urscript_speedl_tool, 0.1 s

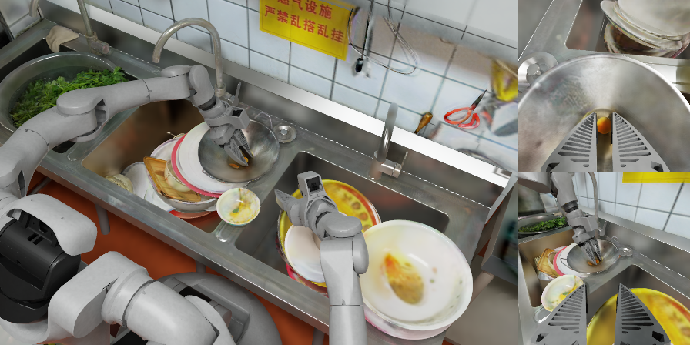R 88 1031 740, -27 58 77, 94 0 33, 56. L -33 1196 984, 43 89 -11, -36 6 -93, 26. Camera 1418, 1 79 61, 100 -1 0

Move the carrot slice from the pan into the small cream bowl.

speedl(in_tool([0.000, 0.000, 0.000, 0.00, 0.00, 0.00]), a=5) # right
rq_move(135) # right
speedl(in_tool([-0.020, 0.004, 0.000, 0.00, 0.00, 0.00]), a=5) # left
rq_move(190) # left
